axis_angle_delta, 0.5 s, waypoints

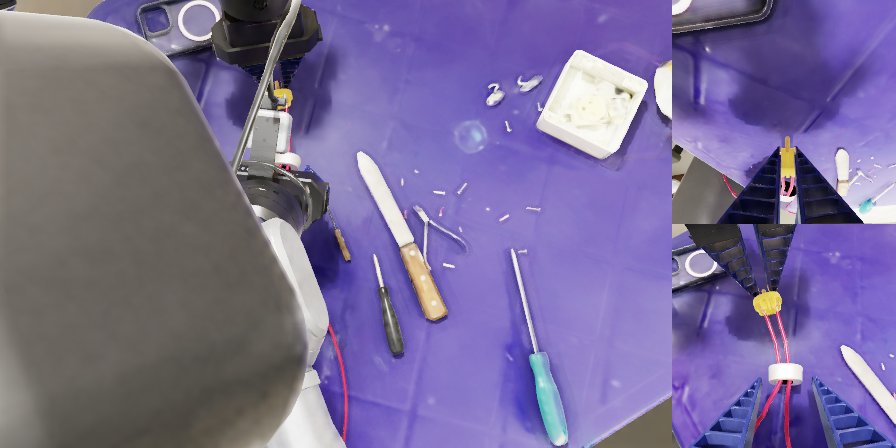R 204 137 76, 35 48 -80, 82 -57 2, 51. L 244 236 65, -10 -29 -95, 95 -31 0, 14. Camera 154 -84 1028, 7 14 -99, 88 -47 0

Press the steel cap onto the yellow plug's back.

right position: 0.1 0.5 -0.5; rotation: 0.83 0.55 -0.01 0.1; gripper: 1.0
left position: 0.0 0.0 0.0; gripper: 0.0
